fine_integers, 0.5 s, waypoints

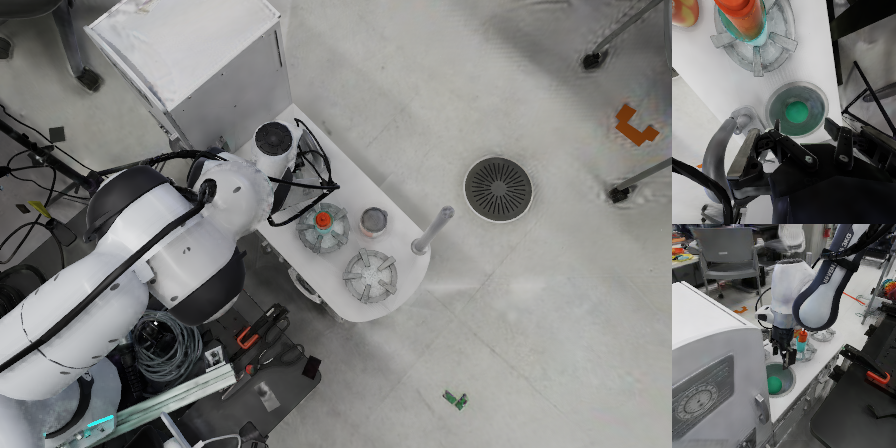R 557 154 85, -2 13 -99, -95 32 6, 78. Camera 391 -257 1376, 15 17 -97, 75 -66 0
55703,15363,8487,-17923,24997,1887,7783

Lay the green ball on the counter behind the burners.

56441,17784,3333,-20388,22804,2142,7787
